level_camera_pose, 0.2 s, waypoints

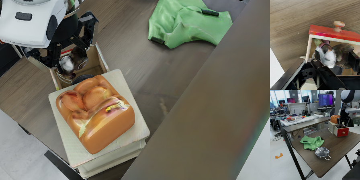R -128 460 293, 0 100 0, 82 0 57, 52. Camera 562, 0 89 45, 100 0 0
R468615323500600500582500557052

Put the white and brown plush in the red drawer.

R468619324500600500584500554011
